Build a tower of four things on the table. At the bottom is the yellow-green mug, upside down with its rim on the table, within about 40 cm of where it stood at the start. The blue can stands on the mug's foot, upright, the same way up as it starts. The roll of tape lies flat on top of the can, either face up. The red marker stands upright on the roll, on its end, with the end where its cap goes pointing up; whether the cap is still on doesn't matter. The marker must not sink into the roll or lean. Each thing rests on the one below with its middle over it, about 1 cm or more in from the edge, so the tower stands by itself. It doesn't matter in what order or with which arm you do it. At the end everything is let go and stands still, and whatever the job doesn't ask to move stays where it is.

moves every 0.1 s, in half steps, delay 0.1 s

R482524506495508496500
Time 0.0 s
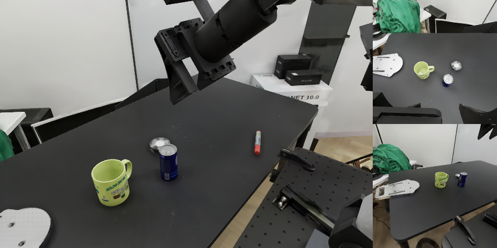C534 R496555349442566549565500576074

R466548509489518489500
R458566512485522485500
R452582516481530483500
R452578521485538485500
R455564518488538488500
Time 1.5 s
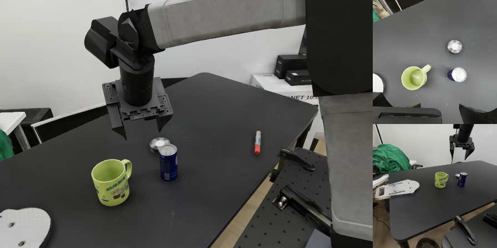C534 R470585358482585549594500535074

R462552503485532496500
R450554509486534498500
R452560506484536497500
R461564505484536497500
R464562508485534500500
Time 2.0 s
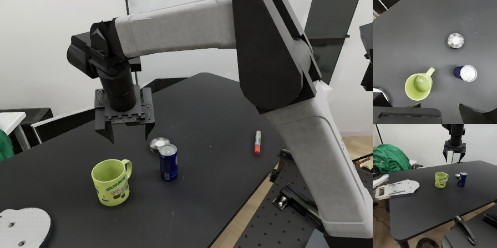C534 R462592360492589544599501516074

R477550503487524499500
R487552499488518497500
R493554495491512496500
R496558494491510496500
R499560493490508493500
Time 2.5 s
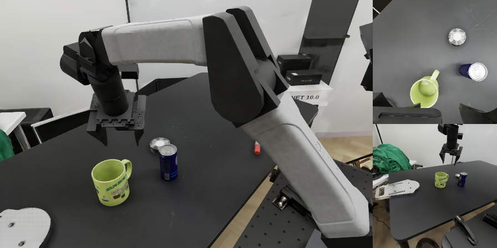C534 R457596362495591542600503504074

R499558493490506493500
R498556495492506494500
R498552495492506494500
R496550494493506497500
R498548495493506497500
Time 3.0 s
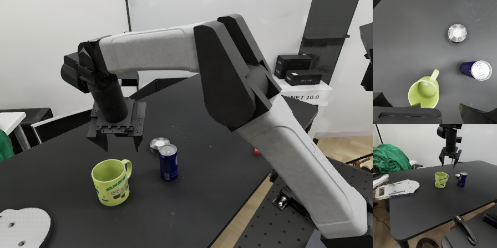C534 R456601362497592540600503501074

R501544494493504495500
R504544491492502492500
R506542492492502492500
R505540493492502492500
R505536493493502495500
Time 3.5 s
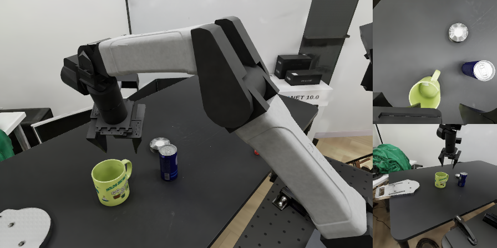C534 R456602362497592540600503500074

R506532492493502495500
R506520492495502496500
R507514494
R506510496
R506508496
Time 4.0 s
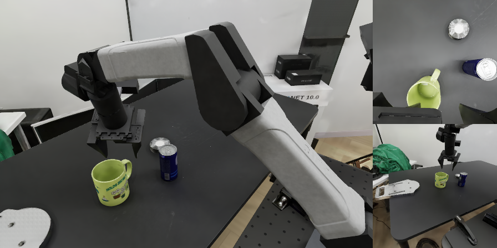C534 R455605362498592538600502499074

R506506496
R506506496
R505506498
R505504498
hold
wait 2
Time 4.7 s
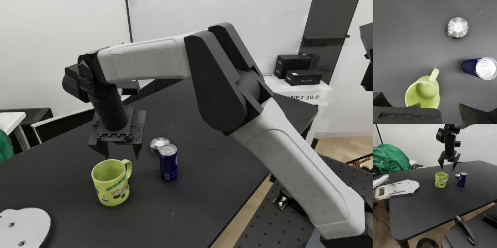C534 R456606361499593537600501499074

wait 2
R496520494500498500485
R493540491500496500485
R492534492502496501495
R490532493502496501494
R487530495501496503487
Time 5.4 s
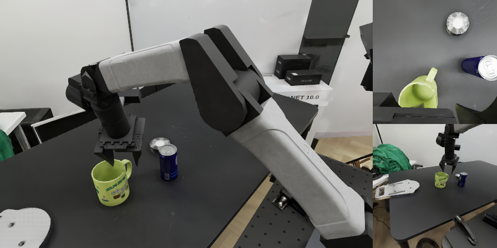C534 R457612361501593537600499499055

R486532496
R489532495
R489528495
R489520495
R488518497
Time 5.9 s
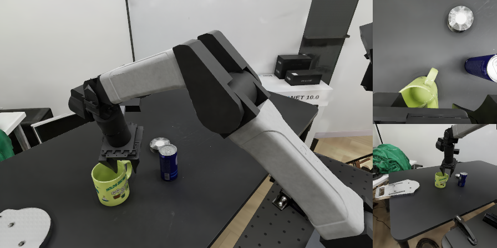C534 R457618360501593537600499499048

R488516497
R486518496
R489516495
R489510495
R489504495
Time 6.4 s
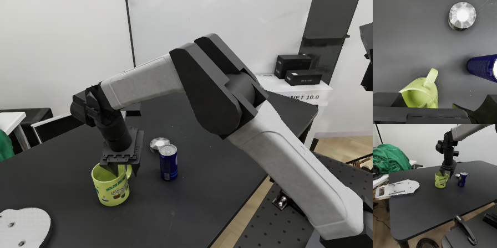C534 R457621360501593536600499499048

R486500496
R486500498
R490500498
R493500497
R496500500
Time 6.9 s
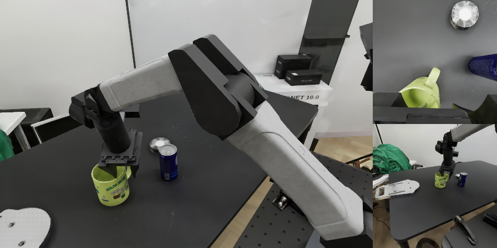C534 R456622360500593537600500500048

hold
hold
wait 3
R499498502502500501460
R499498502502500501460
R500498500500500500467
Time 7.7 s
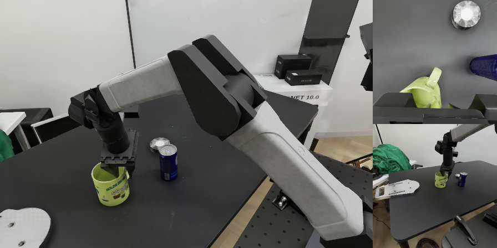C534 R455622360499593537600501500022

R503498499501500498489
R503498499500500500495
R503498499500500500495
R503498499500500500495
R497458501503500503495
R491418505507500509495
R496392494506494511495
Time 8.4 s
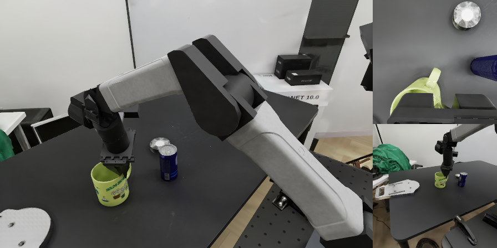C534 R455622360499593537600501501005

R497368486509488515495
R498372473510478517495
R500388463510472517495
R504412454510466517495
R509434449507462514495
